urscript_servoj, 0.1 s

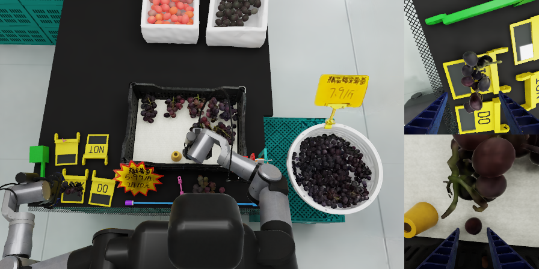R joints -60 -18 59 -71 -49 75 -30, 386 3 52, 14 11 -98, 2 -99 -11, 42. L joints 22 69 13 -91 71 63 21, 224 572 105, 17 10 -98, 97 -19 15, 78. Camera 79 -8 1394, 29 -1 -96, 1 -100 2
servoj([-1.0538, -0.3061, 1.0360, -1.2307, -0.8634, 1.3097, -0.5270]) # right
rq_move(151) # right
servoj([0.3874, 1.1958, 0.2260, -1.5907, 1.2356, 1.0939, 0.3634]) # left
rq_move(63) # left

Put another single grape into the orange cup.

servoj([-1.0503, -0.2864, 1.0442, -1.1853, -0.8582, 1.2860, -0.5432]) # right
rq_move(149) # right
